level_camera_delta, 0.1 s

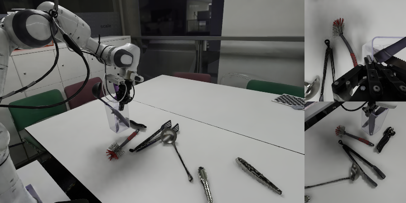R -199 437 917, -28 94 -19, -67 -4 74, 4. Camera 627, -3 41 91, 100 6 0

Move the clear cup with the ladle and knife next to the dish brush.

R497501495499499501496
